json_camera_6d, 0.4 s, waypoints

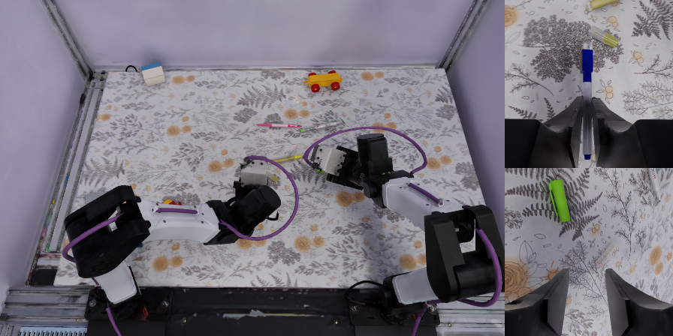R 255 -1 1046, -26 -18 95, 30 -95 -10, 37. L 13 72 1020, 20 -44 88, 98 11 -16, 8. Camera 978, -3 -50 -87
{"right": {"position": [0.255, -0.001, 1.046], "rotation": [-0.917, -0.257, -0.305, 0.299, -0.949, -0.097], "gripper": 0.037}, "left": {"position": [0.013, 0.072, 1.020], "rotation": [0.026, -0.892, -0.451, 0.980, 0.111, -0.164], "gripper": 0.008}}

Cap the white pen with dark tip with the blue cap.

{"right": {"position": [0.257, -0.019, 1.050], "rotation": [-0.866, -0.439, -0.240, 0.456, -0.890, -0.017], "gripper": 0.038}, "left": {"position": [0.010, 0.098, 1.041], "rotation": [-0.025, -0.876, -0.482, 0.999, -0.008, -0.037], "gripper": 0.000}}
